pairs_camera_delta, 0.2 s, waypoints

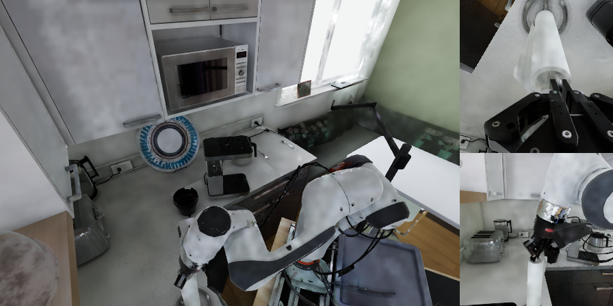R -143 378 681, -33 68 65, -33 56 -76, 9. Camera 1208, 0 -80 -60

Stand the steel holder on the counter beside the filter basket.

position x=-3 y=+0 z=-1 rotation rx=-0.1 ry=-0.2 rz=-0.8 grip=-9
